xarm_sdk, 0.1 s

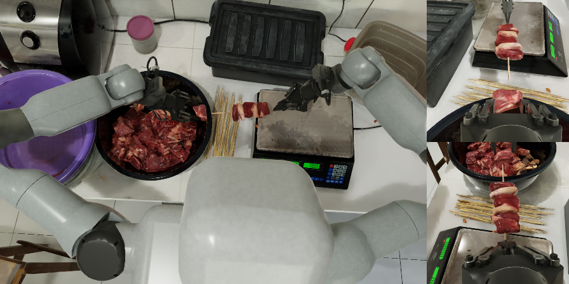R 447 -172 167, -7 57 -82, 99 13 0, 3. L 422 68 162, 10 -67 -73, -99 -13 -2, 42. Camera 11 4 1141, 31 2 -95, 6 -100 0
right.set_servo_cartesian([447.3, -171.7, 167.4, -180.0, -34.9, 97.4])
right.set_gripper_position(29)
left.set_servo_cartesian([422.0, 68.1, 162.1, -178.7, -42.8, -83.4])
left.set_gripper_position(397)

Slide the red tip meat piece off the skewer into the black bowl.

right.set_servo_cartesian([447.2, -171.4, 167.7, -180.0, -35.0, 97.4])
right.set_gripper_position(0)
left.set_servo_cartesian([418.8, 65.9, 162.7, -179.0, -43.0, -83.8])
left.set_gripper_position(316)
